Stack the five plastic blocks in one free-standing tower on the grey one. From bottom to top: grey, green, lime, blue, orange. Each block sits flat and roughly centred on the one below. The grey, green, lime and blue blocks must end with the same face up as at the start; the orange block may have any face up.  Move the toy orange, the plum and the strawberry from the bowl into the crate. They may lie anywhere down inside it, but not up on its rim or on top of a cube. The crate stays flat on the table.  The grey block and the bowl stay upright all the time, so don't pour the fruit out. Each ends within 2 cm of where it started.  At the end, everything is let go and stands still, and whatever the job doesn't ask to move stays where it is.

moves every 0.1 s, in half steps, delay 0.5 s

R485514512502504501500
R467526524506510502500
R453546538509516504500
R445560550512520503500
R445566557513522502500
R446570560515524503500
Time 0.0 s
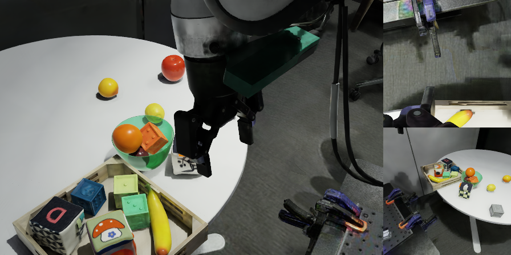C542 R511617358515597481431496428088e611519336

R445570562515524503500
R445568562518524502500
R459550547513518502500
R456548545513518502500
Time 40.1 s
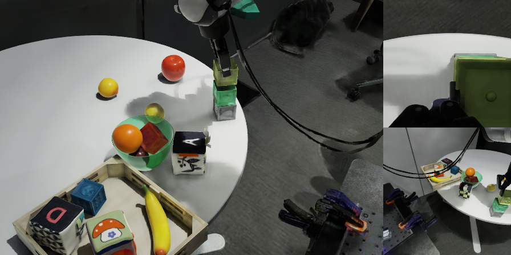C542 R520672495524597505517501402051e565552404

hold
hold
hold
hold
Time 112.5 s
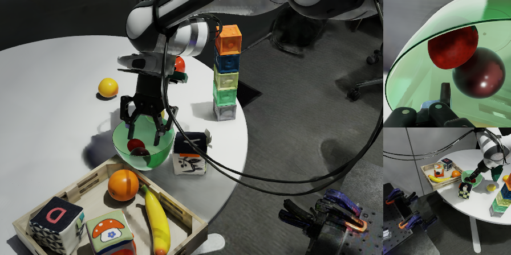C542 R467694446482585451595503469064e557574411

R489524495
R489524495
R489520498
R492520497
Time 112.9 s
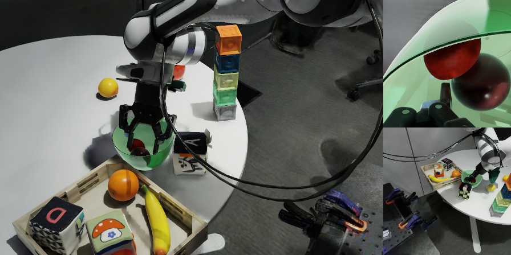C542 R467698443482585450595502470064e556577412

R493520496
R494522494
R496520495
R498514496
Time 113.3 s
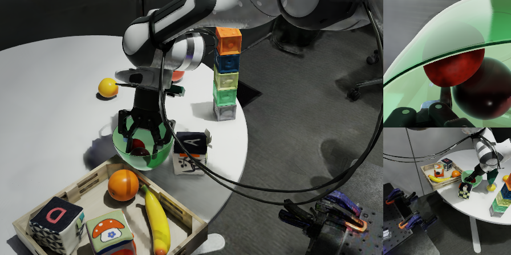C542 R466701442482585450595502470064e555578412

R498510499
R498506499
R497506501
R498506499
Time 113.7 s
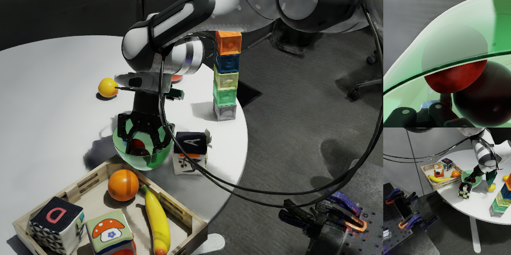C542 R466703441482585450595502469064e554579412

R499504497
R499502497500500500460
R499500497500498500460
R501496498500498500460
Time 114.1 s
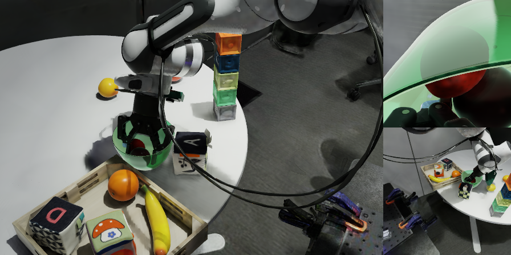C542 R465703441482585450595502469064e554580412

R501498498500500500460
R501498498500500500460
R501498498499500502460
hold
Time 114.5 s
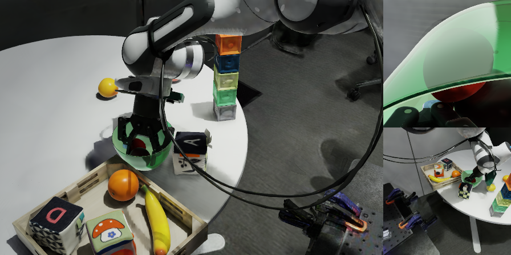C542 R465704441481585451595503469053e554580412

hold
hold
hold
hold
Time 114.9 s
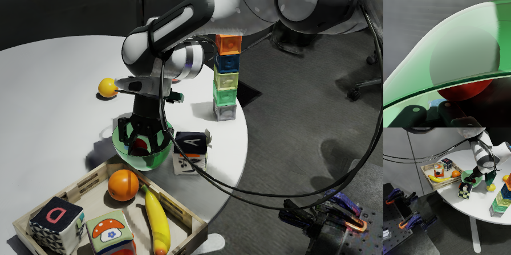C542 R465704441481585451595503469053e554580412

hold
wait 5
R511482495
R521466490
R524436497
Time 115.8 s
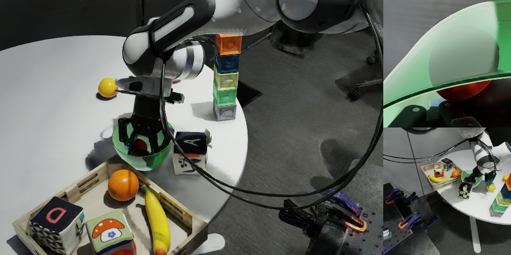C542 R465704441481585451595503469053e555580412

R524410504501500498490
R513382502513500494490
R507364493524500489490
R491380463526502486490
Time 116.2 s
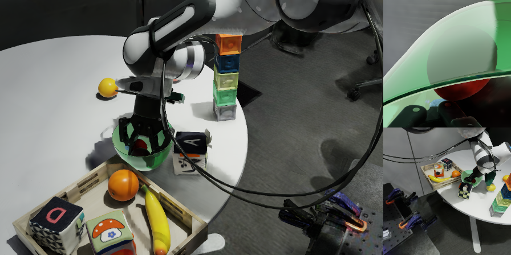C542 R466704440481585451595503469053e555577412

R479404441530502484490
R476434428528504483490
R470464422527504484490
R468482426524504485490
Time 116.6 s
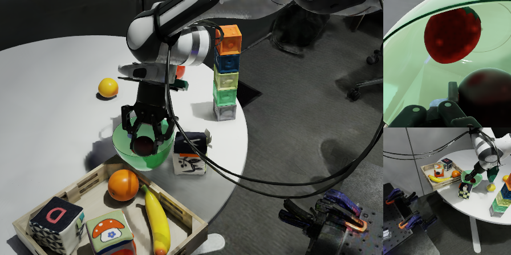C542 R468690442481587454595505470053e558567408

R465490433522504488490
R461496436522506488490
R458500436521506490490
R457504435523506491490
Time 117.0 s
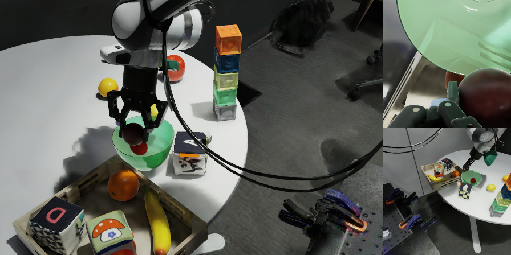C542 R463677432486593466596504471053e557554399

R458518436524506489490
R460530437527506489490
R462538441528506490490
R468556457528506490490
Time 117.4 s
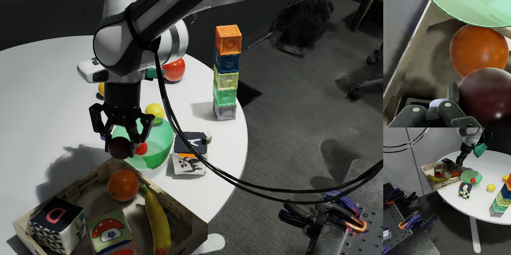C542 R457677419490596474596502472053e552550391

R474568473527506492490
R476576489524506492490
R478570500521506494490
R478562507514506497490
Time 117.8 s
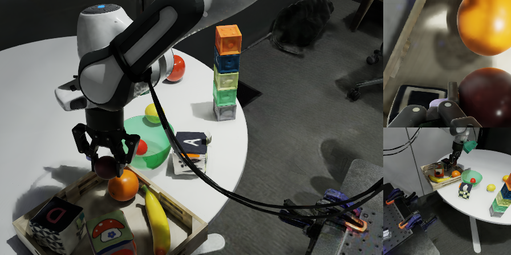C542 R452681408495599485596500472053e547549384

R478552512510506499490
R478544514507506500490
R477538516507504500490
R475534512504504501490
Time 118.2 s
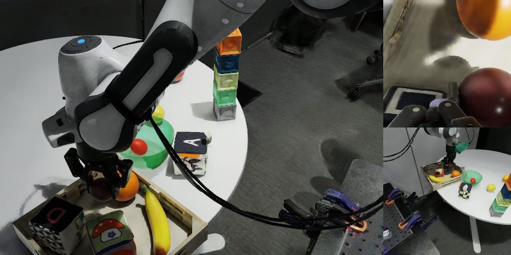C542 R451690402499600496596499472053e541551379

R473532511504504501490
R472530510504504501490
R472530510504504501490
R473530511506504502490
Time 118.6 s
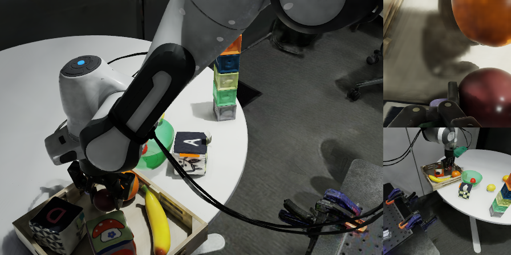C542 R452696402500600498596499471053e538554378

R473524511506504502490
R473520511506504502490
R473514511504504501490
R473512511506504499490
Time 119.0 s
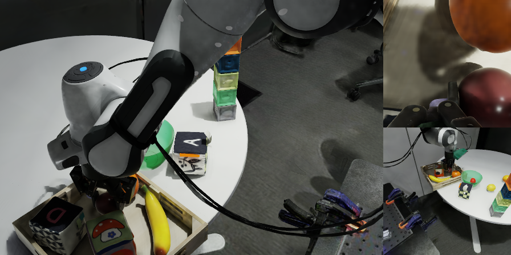C542 R452699402500600497596499471053e537556379

R473510511506504499490
R473510511506504499490
R477510509
R484508506
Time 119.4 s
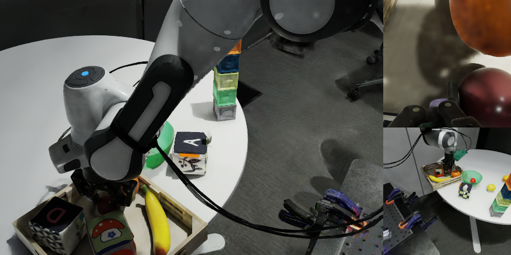C542 R452701402500600497596499471053e537557379

R492504504
R498500503
R501496503
R503494499
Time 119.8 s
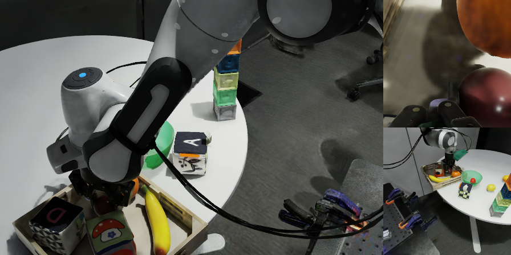C542 R450701402499600499595500470053e536559379

R504496498
R504496498
R504498498
R504498498
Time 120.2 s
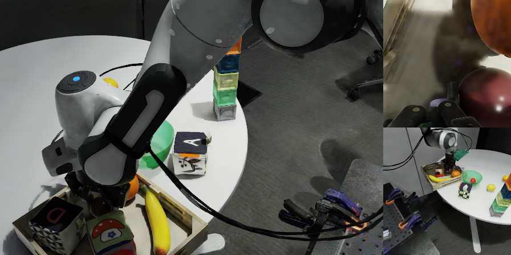C542 R449702403500600500595500469053e535561378

R504498498
R504498498
R504498498
R504498498
R504498498
R504496498
R504496498
R501496498
R501496498
R501496498
R501496498
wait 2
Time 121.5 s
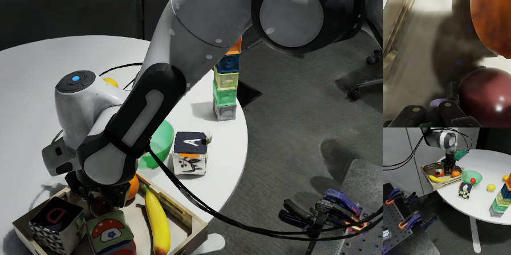C542 R449702403501600500595499469053e535561378

hold
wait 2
R499502502499500502514
R499502502499500502513
R497500501499500502513
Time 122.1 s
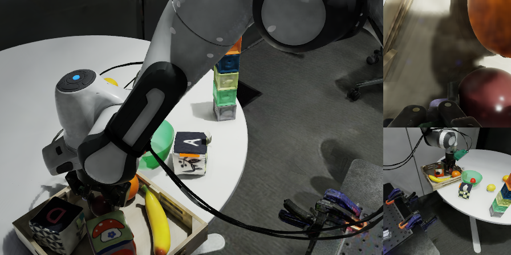C542 R449702403501600500595499470053e535560378

R497500501499500502508
hold
hold
hold
hold
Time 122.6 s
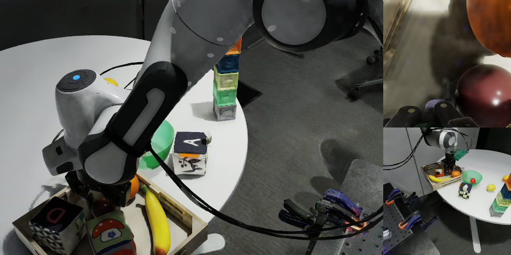C542 R449702403501600500595499469067e535560378

hold
hold
hold
R507484497
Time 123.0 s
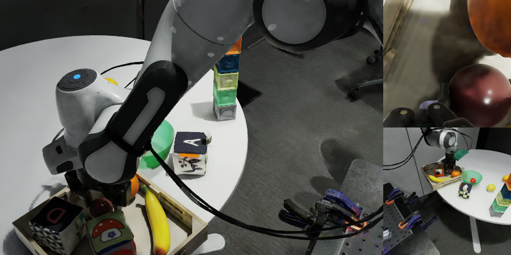C542 R449702403500600500595500469066e535560379

R512466496
R516448501501506503500
R516434508501512503500
R518440512498528506500
R516452513496542509500
R518464512494552513500
R520472513493556514500
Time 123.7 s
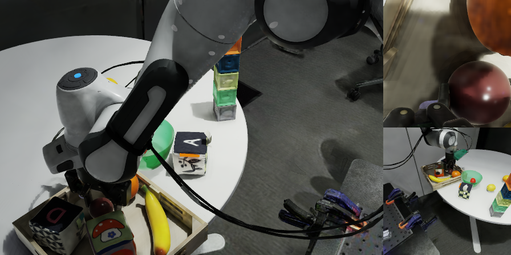C542 R449700403499600500595500469066e536558378

R525474517493558514488
R527474521494558516488
R528472526496558514491
R530470527496558514500
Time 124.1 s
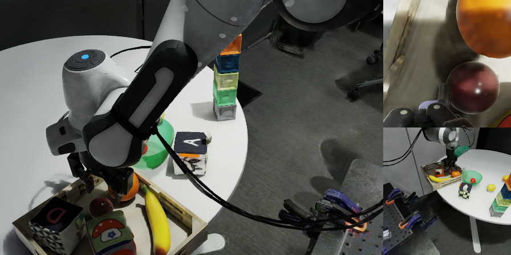C542 R451692406495600500590505456066e540552378

R531468533496558514500
R533468534496558514500
R535468540493558514500
R537468542493558514500
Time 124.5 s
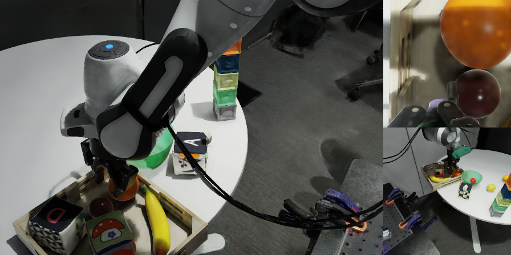C542 R453689410486599499575510434054e544548379

R538468547493558514500
R538468547494558516500
R533470544494558516500
R531472540493558514500
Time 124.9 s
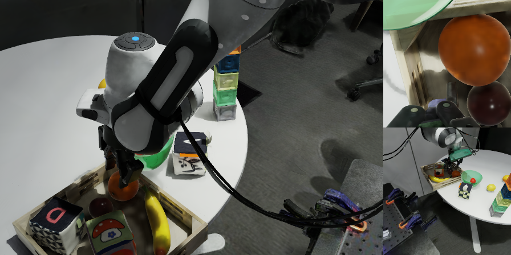C542 R457686415479598502553513417055e547545379

R528474538493558514500
R525476538493558514500
R522480539493558514500
R522482539494558516500
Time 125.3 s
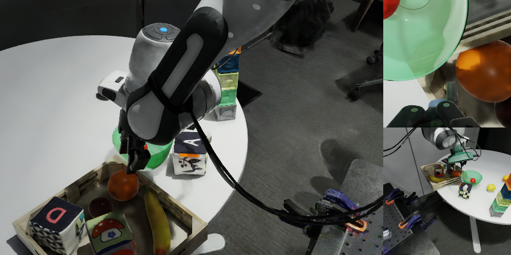C542 R463682424472596507528515405055e551542379

R518486538494558516500
R516488537494558516500
R513490535492558516500
R509492533492558516500
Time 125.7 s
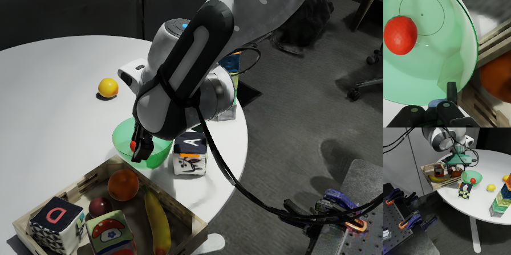C542 R467680430467594513500514401055e553540379

R506496531493556517500
R502502530494556516500
R497508529494556516500
R492514531494558516500
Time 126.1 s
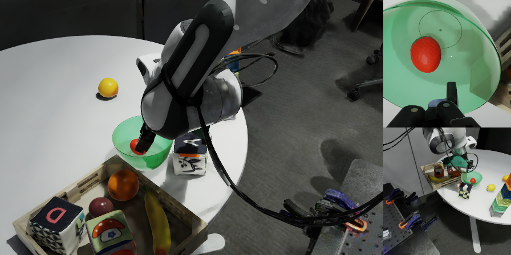C542 R470678436465591520472510404055e554540379

R487524530495542511500
R483532529497528508500
R479534532498516506500
R481534533498512503500
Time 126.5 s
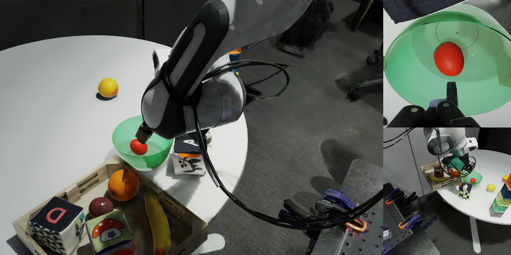C542 R473677441464589528447505415055e553540378

R480532530498508503500
R478528526498506503500
R477526523498506503500
R477526521498506503500
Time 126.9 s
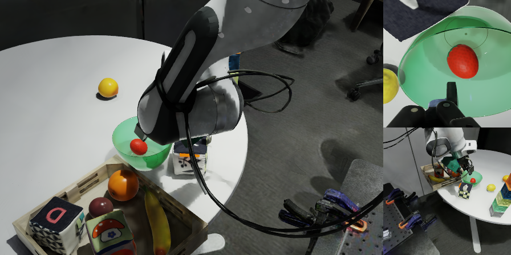C542 R474679444465588532435502424055e550542378

R476522518
R477518513
R479516510
R480512508
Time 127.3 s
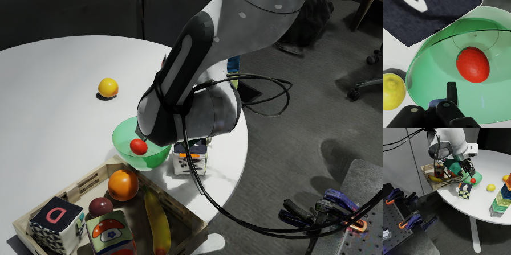C542 R474682446466588533433501426055e548545380

R480512508
R483510508
R487508506
R493506503
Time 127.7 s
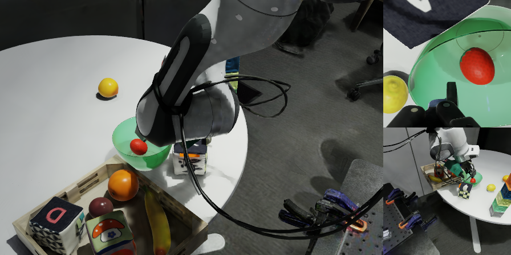C542 R474684448466588533433501426055e547546381

hold
hold
R502498497
R502496497
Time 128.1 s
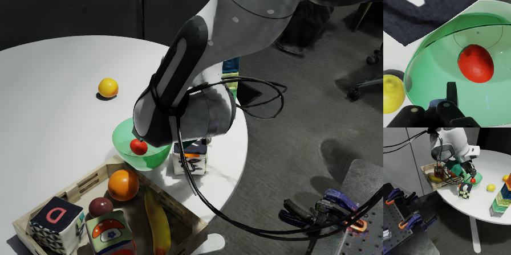C542 R472685449465588533432500427055e547548382

R494506501507488493500
R486518507513476484500
R481528511520464477500
R477536513521456473500
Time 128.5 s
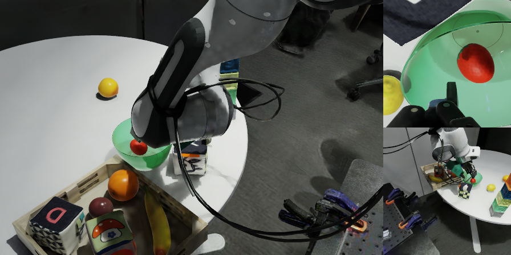C542 R471685449465588533431500427055e545549382

R474548517518462476500
R476556522515470481500
R479556527512480486500
R483556529507486490500
R484548528506490492500
R483542525504490493500
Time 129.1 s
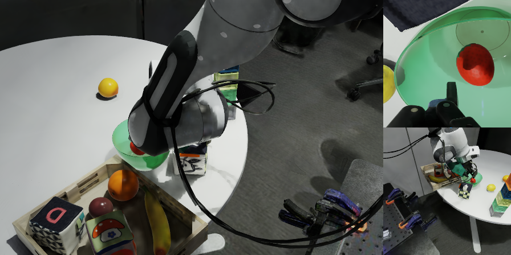C542 R468689449468588535444512418055e540553379

R488528518503492495500
R489524517503492495500
R493520514502492497500
R493520514502492497500
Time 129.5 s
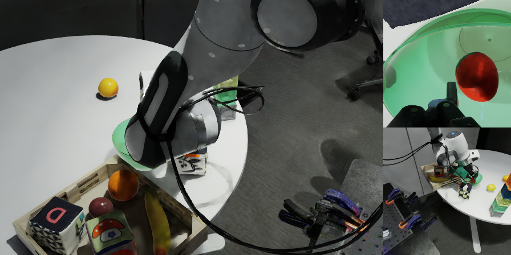C542 R466697452470588536449517416055e536559379

R497518512502492497500
R496518509502494497500
R496520507501494496500
R496520507502494497500
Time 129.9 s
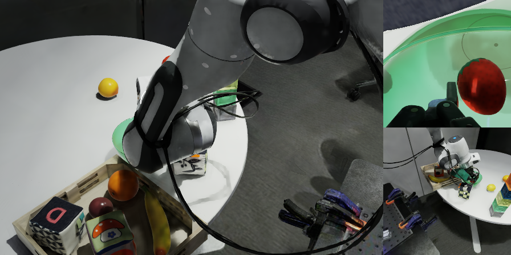C542 R464700454470588536450518415055e534564381

R497514505502494497500
R497510505501494498500
R499506504501494498500
R499504504501494498500
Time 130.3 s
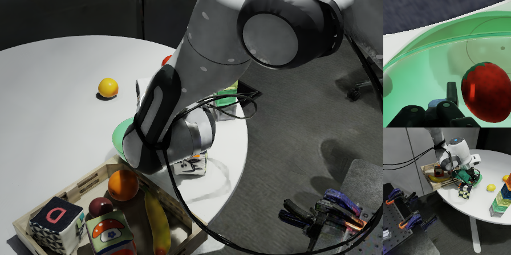C542 R464703455470588537450518415055e533566381

R499504504502494497500
R499502502502494497500
R501504503501494498460
R501504503501496498460
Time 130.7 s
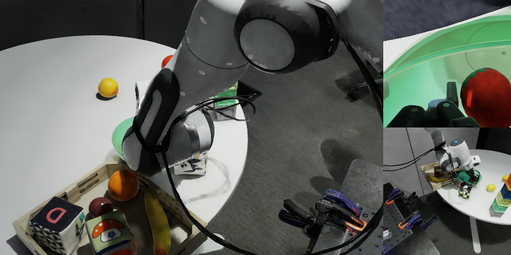C542 R463704455470588537450518415055e533567382

R502504501501498498460
R500502500501498498460
R499500497498498499461
R499500497498500499461
